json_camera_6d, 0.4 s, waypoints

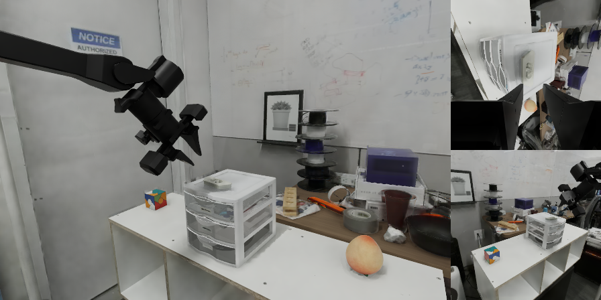R -74 17 581, 51 63 58, 52 -77 38, 27. Camera 390, -4 -98 -19
{"arm": {"position": [-0.074, 0.017, 0.581], "rotation": [-0.688, -0.106, 0.718, 0.516, -0.767, 0.381], "gripper": 0.027}}

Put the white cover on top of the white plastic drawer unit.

{"arm": {"position": [-0.074, 0.020, 0.582], "rotation": [-0.688, -0.106, 0.718, 0.519, -0.764, 0.384], "gripper": 0.028}}
